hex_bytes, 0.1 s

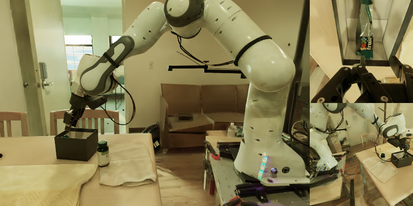R -386 301 800, -38 92 4, -11 0 -99, 50. Camera 447, 0 23 97, 100 0 0

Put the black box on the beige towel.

8248457FE80188D801737
